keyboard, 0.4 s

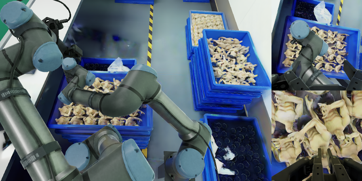R -425 1008 575, -19 98 -1, -56 -11 -82, 14. L -290 569 475, 9 95 29, 98 -13 13, 87. Camera 1600, 0 87 50, 100 0 0

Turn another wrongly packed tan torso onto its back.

R> a1 f3 w2 i1 e3 x14 L> x1
